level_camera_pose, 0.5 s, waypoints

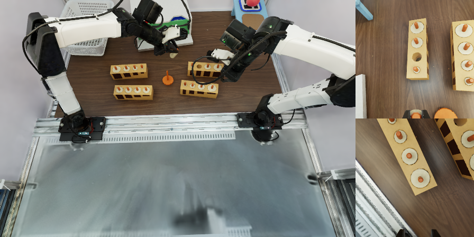R 187 574 420, -21 97 13, 55 1 84, 23. L -12 564 555, 70 70 15, -3 24 -97, 9. Camera 746, 0 92 39, 100 0 0
R547644355479597513555501584023 L497641389570570515497524403009

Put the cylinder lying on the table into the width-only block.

R547644355479597513555501584024 L522641395588548502498508400000
